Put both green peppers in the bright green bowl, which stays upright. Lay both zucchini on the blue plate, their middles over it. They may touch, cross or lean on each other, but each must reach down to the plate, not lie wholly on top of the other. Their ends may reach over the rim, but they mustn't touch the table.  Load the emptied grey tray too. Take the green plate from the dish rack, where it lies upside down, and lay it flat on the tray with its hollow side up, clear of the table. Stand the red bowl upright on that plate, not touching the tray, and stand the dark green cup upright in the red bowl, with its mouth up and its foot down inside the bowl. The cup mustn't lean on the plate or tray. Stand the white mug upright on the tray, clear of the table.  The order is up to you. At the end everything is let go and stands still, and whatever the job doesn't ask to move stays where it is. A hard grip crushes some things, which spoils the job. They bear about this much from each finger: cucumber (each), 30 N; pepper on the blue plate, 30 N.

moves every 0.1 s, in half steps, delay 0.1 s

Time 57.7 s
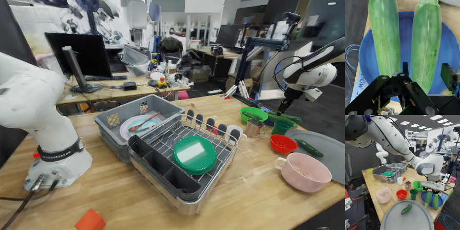C533 R669610425497600504419500441050e650491318

R503456370496514499500
R502470368497514499500
R500480398500512500500
R501484400502510499500
R502484402504512499500
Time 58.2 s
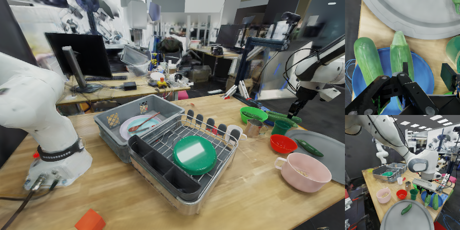C533 R671606407497600500414497448050e649476310

R503484393504512499500
R501484413504510499500
R501482411504510499500
R502482408504512499500
R503484399504512499500
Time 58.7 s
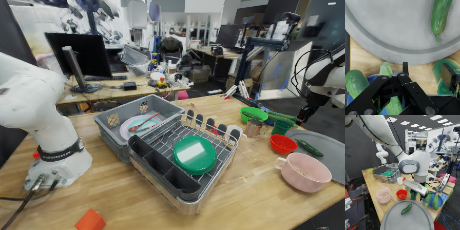C533 R672606391498600499411498455050e648468303

R501484417504510499500
R501492417506510498500
R501498423506510498500
R499506426506510498500
R500504439506508498500
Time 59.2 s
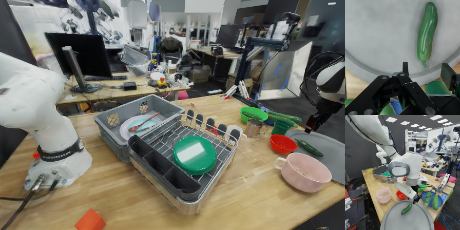C533 R673608377499600497408498461050e648463298

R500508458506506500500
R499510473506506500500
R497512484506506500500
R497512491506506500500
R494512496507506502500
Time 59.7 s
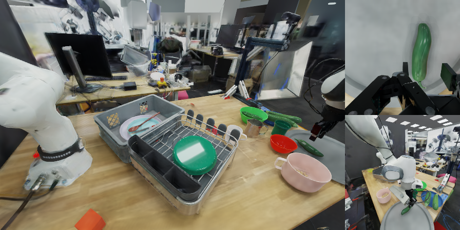C533 R674611370500600497407499464050e648462297

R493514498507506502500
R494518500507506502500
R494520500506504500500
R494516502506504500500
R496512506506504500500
